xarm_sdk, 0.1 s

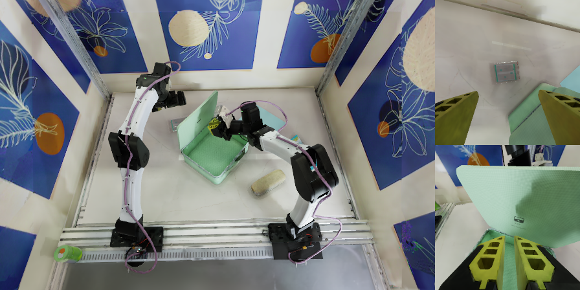R 383 8 202, 30 90 -30, 95 -32 -1, 12. L 526 185 170, 39 -7 -92, 14 -98 13, 92. Camera -154 -23 971, 50 1 -86, -3 -100 -2
right.set_servo_cartesian([382.9, 7.6, 202.0, -177.4, -72.3, 68.9])
right.set_gripper_position(105)
left.set_servo_cartesian([526.0, 184.8, 169.9, 172.0, -21.7, 10.9])
left.set_gripper_position(838)

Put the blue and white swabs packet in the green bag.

right.set_servo_cartesian([378.3, -65.0, 194.4, -185.5, -67.7, 69.3])
right.set_gripper_position(360)
left.set_servo_cartesian([550.7, 179.6, 76.4, 178.0, -20.1, 12.8])
left.set_gripper_position(847)
